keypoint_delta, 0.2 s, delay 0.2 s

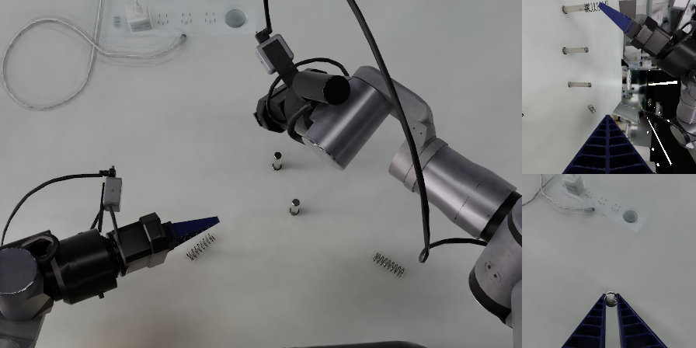R 21 1030 444, -37 79 49, 81 1 58, 16. L -72 993 229, 88 21 43, 21 -98 6, 0. Camera 1125, 0 96 29, 100 0 0

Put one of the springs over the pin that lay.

R499509500506501503495501496 L500500500500500500500500500
